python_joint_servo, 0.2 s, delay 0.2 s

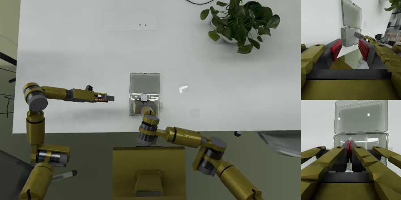R joints -50 114 -160 72 14 -93 -101, 503 34 82, 34 15 -93, -3 -99 -17, 1. L joints -126 -87 103 -95 -58 107 -40, 498 182 173, 0 -71 -71, 1 -71 71, 42. Camera 323 -14 1356, 14 0 -99, -1 -100 0
right.servo_j([-0.865, 1.993, -2.792, 1.254, 0.242, -1.621, -1.763])
right.gripper.move(0.001)
left.servo_j([-2.202, -1.524, 1.804, -1.665, -1.006, 1.861, -0.707])
left.gripper.move(0.042)

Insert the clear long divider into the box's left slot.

right.servo_j([-0.872, 1.993, -2.798, 1.248, 0.236, -1.614, -1.759])
right.gripper.move(0.000)
left.gripper.move(0.041)
